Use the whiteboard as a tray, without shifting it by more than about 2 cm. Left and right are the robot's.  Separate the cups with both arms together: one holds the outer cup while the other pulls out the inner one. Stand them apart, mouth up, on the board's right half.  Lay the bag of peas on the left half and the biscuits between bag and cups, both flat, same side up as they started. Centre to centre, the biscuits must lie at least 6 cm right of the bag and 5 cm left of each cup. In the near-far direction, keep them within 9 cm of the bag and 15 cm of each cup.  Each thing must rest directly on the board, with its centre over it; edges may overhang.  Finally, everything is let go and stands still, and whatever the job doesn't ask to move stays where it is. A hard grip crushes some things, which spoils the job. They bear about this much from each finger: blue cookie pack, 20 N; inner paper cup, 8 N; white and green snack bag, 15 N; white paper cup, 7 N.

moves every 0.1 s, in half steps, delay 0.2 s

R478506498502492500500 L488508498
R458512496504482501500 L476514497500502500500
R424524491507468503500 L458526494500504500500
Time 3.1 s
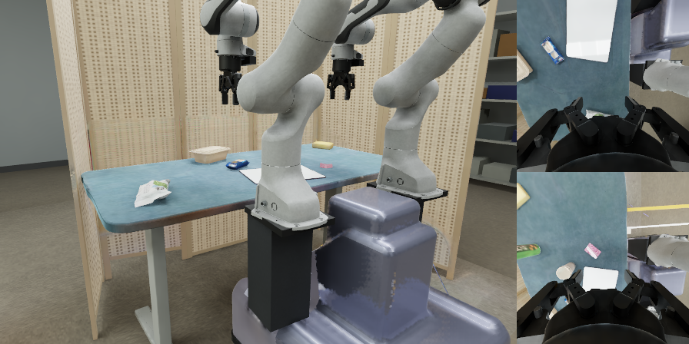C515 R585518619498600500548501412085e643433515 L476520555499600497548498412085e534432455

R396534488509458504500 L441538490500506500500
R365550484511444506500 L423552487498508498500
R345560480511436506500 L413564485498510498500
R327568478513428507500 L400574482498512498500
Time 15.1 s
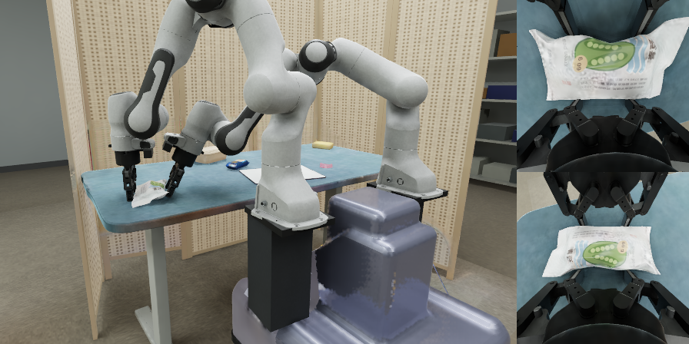C515 R423592527457590488474501596085e547484559 L396594520502600501524501403085e470444513

R502498502 L545490509501498494500
R502496502 L544490506
R502496500 L542492504
R500494500 L540492504499498494500
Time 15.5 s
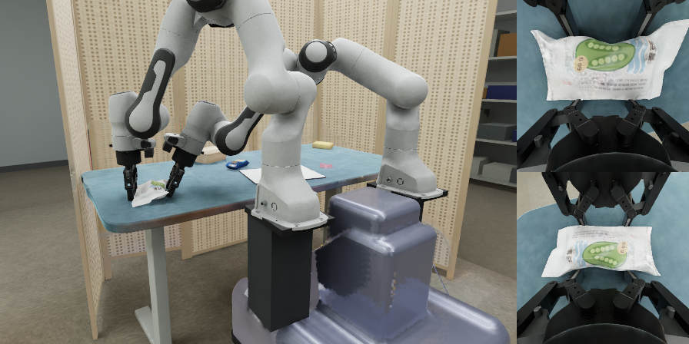C515 R423592527458590488474501597085e547484559 L396593521502600502524501403085e470444513

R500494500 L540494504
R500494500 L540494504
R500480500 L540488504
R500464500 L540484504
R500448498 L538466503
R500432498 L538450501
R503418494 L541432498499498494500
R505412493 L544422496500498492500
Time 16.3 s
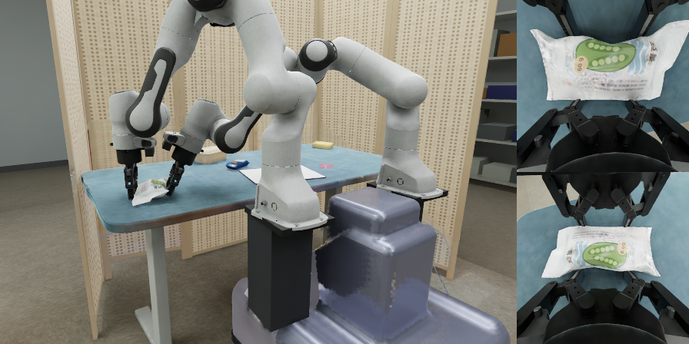C515 R422589528458590489475500597085e548482559 L396591522501600502525502403085e472443512

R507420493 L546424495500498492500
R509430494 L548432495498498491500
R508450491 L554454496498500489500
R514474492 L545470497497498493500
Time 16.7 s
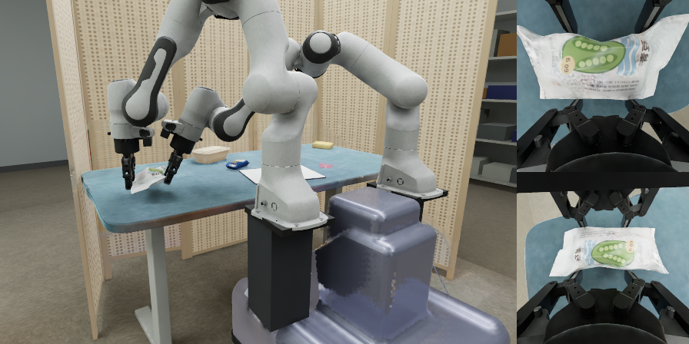C515 R421577528457589490475499597085e549476559 L397581522501600503525502403085e477438509

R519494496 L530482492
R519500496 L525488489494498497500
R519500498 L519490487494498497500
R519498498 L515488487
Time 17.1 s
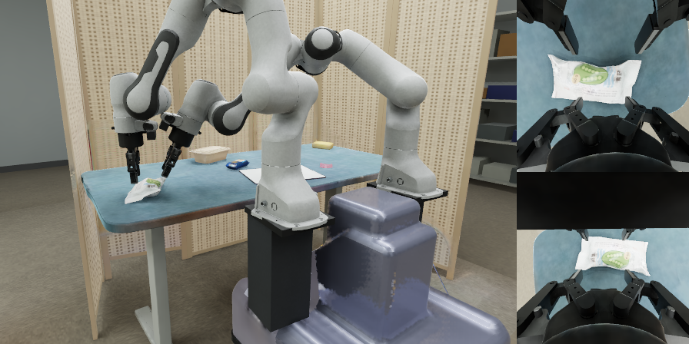C515 R421575527456589489474499597085e550474559 L399580523503600503524503403085e480436507

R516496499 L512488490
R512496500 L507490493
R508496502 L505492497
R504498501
